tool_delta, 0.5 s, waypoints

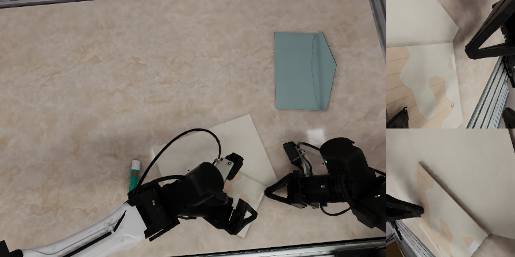R 162 712 33, -78 62 -4, 62 77 -14, 0. L 82 702 3, 73 68 -6, 59 -68 -43, 92. Camera 752, -2 97 25, 100 2 0

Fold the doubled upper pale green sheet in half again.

R497497498500499498500 L493495517499501502501
